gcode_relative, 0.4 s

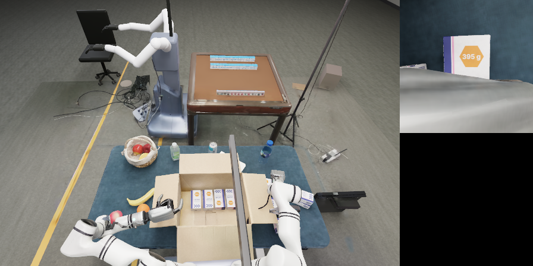R 504 -416 70, -9 25 -96, 96 -24 -15, 60, tips -26 90 124, -43 139 142, -39 72 81, -50 83 67, -67 79 58. L 319 188 309, 81 -27 -53, -30 -95 3, 87, tips 27 74 134, 48 149 144, 39 75 76, 52 82 65, 66 79 53. Camera -119 77 1277, 66 -3 -75, -3 -100 1

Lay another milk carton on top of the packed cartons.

T1 G91 G1 X-2.0 Y-1.2 Z34.7 A0.2 B0.2 C1.4 S12.6
T2 G91 G1 X0.0 Y0.0 Z0.0 A0.0 B0.0 C0.0 S93.6
